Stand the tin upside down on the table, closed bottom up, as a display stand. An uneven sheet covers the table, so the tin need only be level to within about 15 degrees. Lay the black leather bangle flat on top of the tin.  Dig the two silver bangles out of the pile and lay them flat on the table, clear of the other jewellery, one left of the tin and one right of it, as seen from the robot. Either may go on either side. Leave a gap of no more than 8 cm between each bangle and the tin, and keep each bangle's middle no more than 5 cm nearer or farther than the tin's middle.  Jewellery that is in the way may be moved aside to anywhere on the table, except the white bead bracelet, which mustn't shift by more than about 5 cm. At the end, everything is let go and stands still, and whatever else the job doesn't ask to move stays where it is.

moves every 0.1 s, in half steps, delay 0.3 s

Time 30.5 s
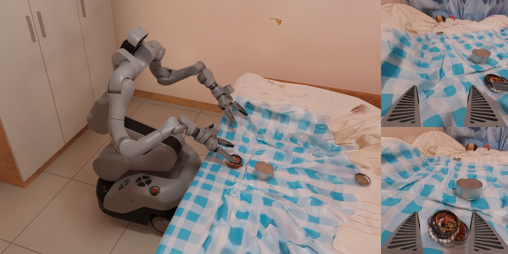C534 R558803627583555496495500400119e414761589 L573785685563560451439499421119e456747775 E500533

hold
R503506497497500499473
R504512499500500500473
R503518503500500500489
R503516503e492508521
R503514503e491510524
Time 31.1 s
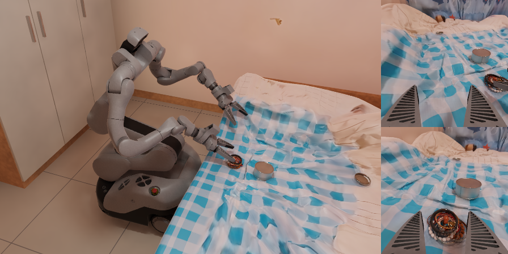C534 R557804626584555495495499400096e413761589 L573785685563560451439499421119e456747775 E500533

R499516504
R499514503
R502510499
R503510501
R501508504e493506517
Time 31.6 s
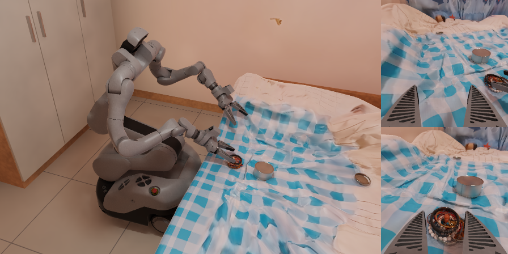C534 R558807626584555495495499400090e412762593 L573785685563560451439499421119e456747775 E500533

R501508504e491506519
R497512505
R499510503
R500508500
R501508502
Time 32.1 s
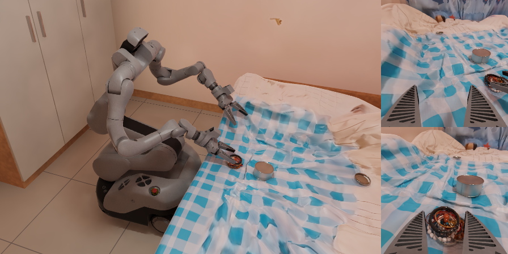C534 R559808626584554495495499400090e411763595 L573785685563560451439499421119e456747775 E500533

R503508501
R501508504
R501506504e496504514
R501506504e496504514
R499510503
